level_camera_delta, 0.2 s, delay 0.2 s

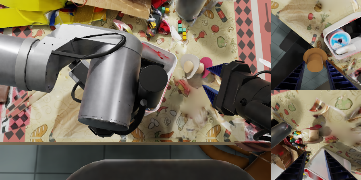R 210 762 208, -26 82 51, -15 49 -86, 42. L -5 683 97, 0 100 0, 71 0 70, 50. Camera 858, 4 97 23, 100 -4 0

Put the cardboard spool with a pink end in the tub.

R507505502504508503501 L500500500500500500457
